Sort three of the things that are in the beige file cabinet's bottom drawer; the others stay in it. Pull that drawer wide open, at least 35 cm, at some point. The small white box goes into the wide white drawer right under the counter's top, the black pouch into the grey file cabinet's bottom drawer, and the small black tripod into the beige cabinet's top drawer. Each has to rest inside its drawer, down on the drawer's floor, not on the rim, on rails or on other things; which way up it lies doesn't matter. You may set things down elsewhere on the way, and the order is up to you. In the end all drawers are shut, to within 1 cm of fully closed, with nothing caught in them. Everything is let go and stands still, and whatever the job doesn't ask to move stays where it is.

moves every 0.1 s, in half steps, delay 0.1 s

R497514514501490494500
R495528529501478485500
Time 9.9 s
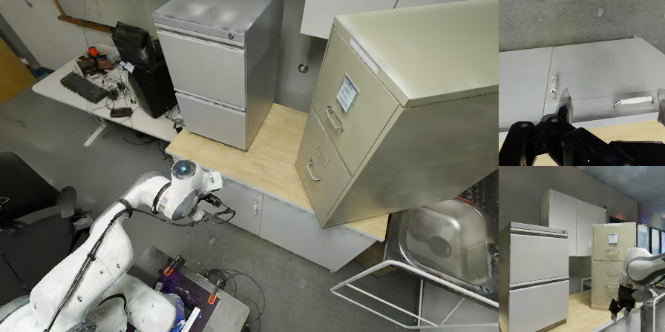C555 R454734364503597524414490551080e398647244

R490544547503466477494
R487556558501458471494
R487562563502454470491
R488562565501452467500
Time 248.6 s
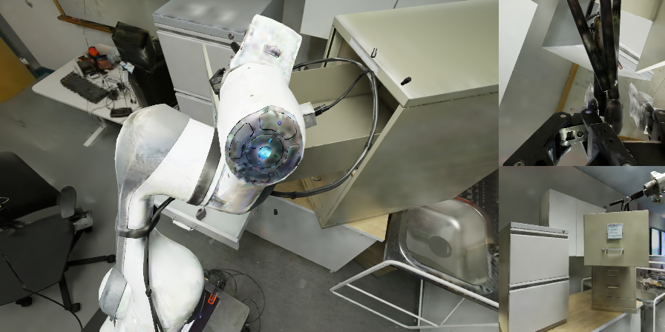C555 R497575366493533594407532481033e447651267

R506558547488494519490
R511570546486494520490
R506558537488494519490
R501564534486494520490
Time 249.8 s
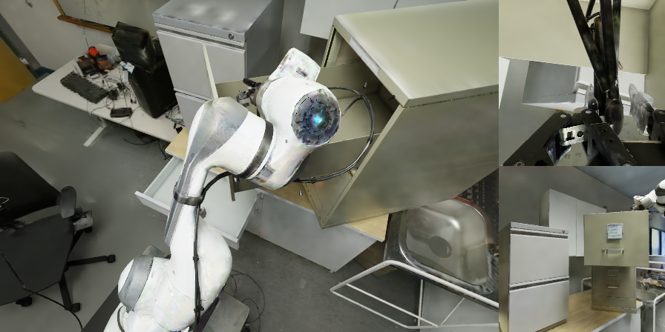C555 R504605379481551584404510472033e453655270

R485536508488500510490
R487534505488500510490
R488526501489500508490
R490522497490500506490
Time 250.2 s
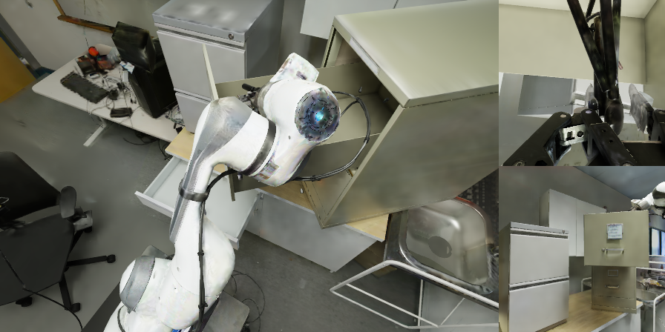C555 R503610381479554581404506471033e454655269

R490520497490500506490
R489520499492500507490
R488522501492500507490
R487522503492500507490
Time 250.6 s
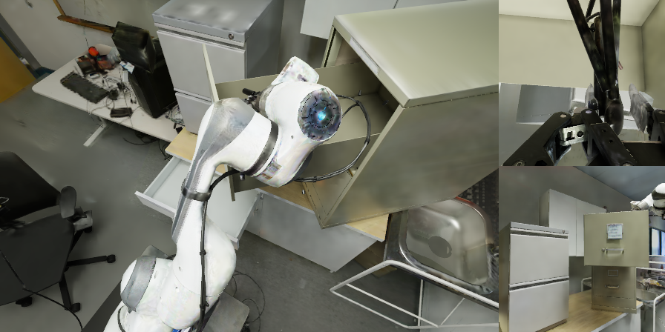C555 R504613380478556580404504471033e454656269

R488518501492500507490
R487512498493502505490
R488508496495502506490
R487504498496502504490
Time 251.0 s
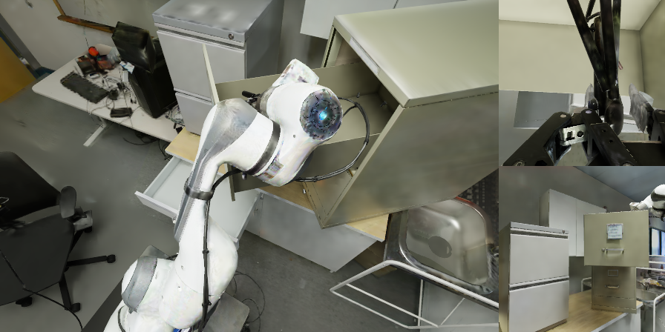C555 R503615381477557579405503470033e455656269

R488502496496502504490
R487500498496502504490
R487500498
R490500497
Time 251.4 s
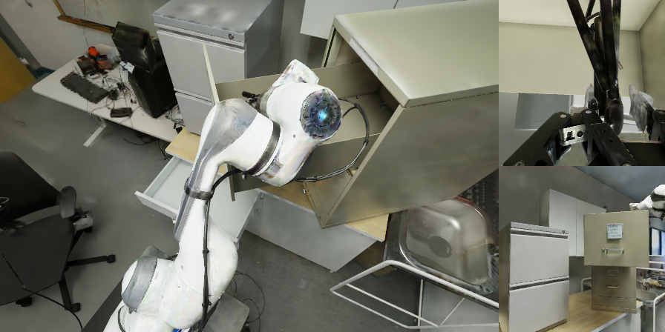C555 R503616381477558578404502471033e455656269

R492502498
R495502497
hold
hold
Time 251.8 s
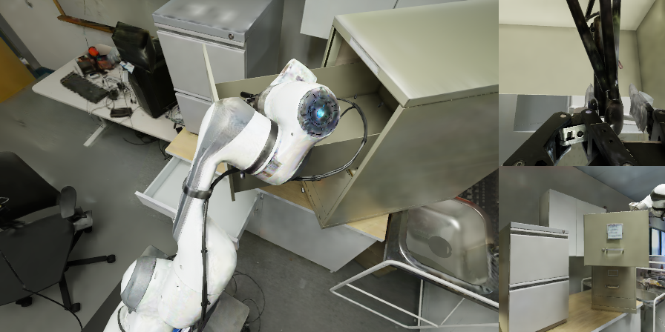C555 R502616381476558578404500471033e455656269

hold
hold
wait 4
R503500499500500500525
R503500499500500500525
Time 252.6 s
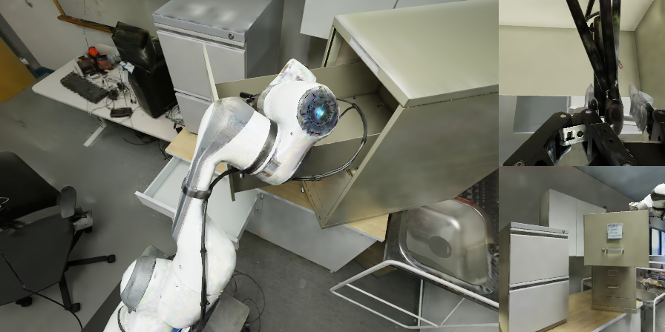C555 R502616381476559577404500471033e454656269

R502500501500500500525
R504500502501500498518
R503500504501500498510
R503500504
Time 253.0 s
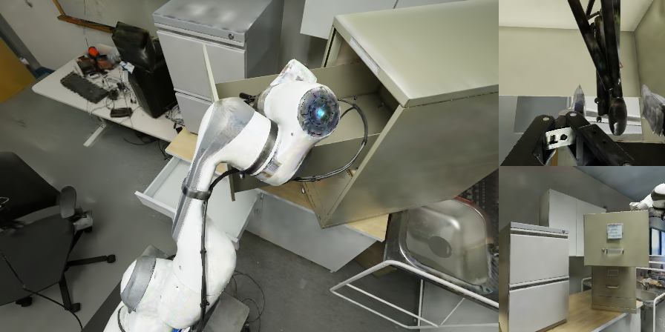C555 R502616380476559577404499471056e454656269

R503500504
R500500504
R500500504
R500500504
R500500504
R500500504
R500500504
R509498478
R517494448
R525490421502502501500
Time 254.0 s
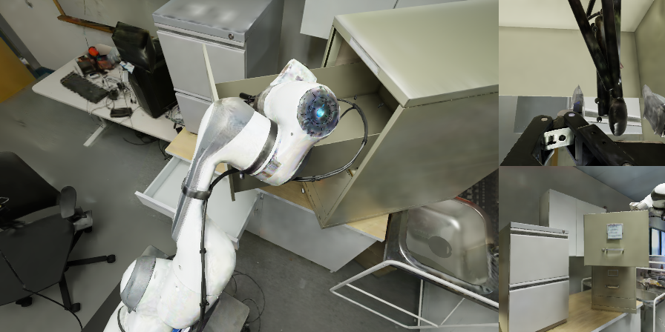C555 R502616380477559577404500471057e454656269

R527488400502504501500
R516490419
R511492419502504505500
R508494419503508508500
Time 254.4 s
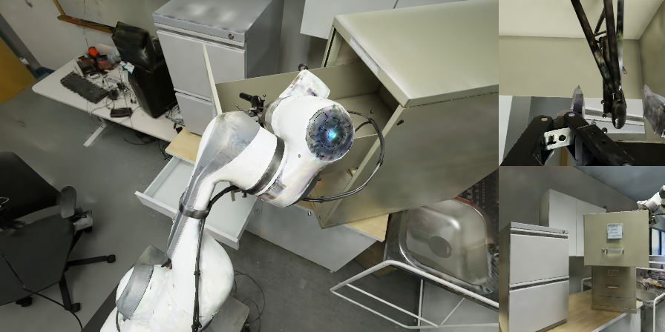C555 R508613368482559579403502476057e453655263

R511494410503514508500
R508494426503512508500
R504492424505516509500
R499494426505518512500
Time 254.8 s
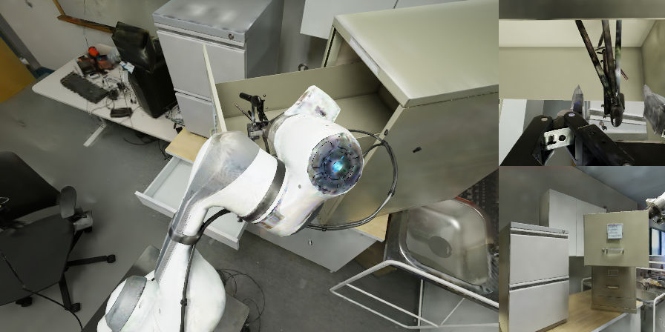C555 R512612356488559580401502483057e450654255

R497494416505522512500
R494494430506518510500
R483498425506520510500
R474502422506524510500
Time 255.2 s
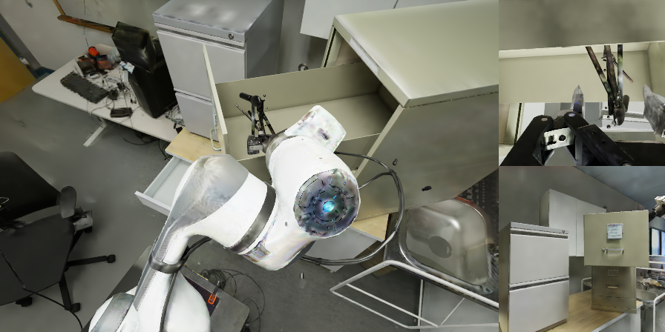C555 R514611345496558581400501494057e444654245

R466506414506528510500
R467506426505522507500
R456510427504524506488
R446514429504528504488
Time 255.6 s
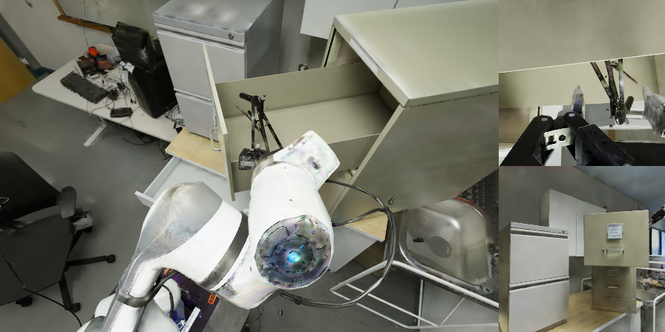C555 R512611334505558582400499507056e436654234

R435516423504532504490
R442514440504524504500
R429516449505526503491
R418520458505530503491
